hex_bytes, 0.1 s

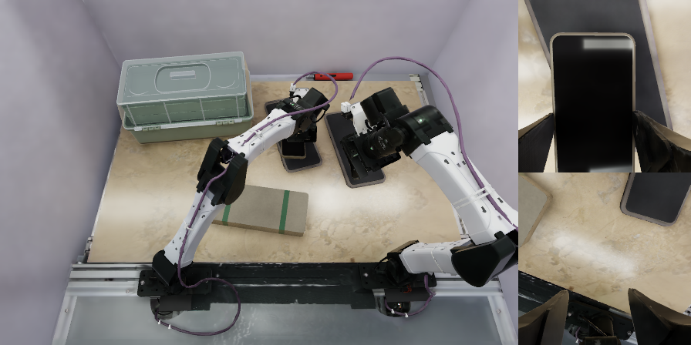R 239 724 402, -18 93 32, 89 1 46, 59. L 85 891 611, -2 84 55, 100 3 -2, 76. Camera 966, -2 88 48, 100 3 0

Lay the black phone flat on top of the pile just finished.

8008008008037F47F85BF7C18098718188187E2A07
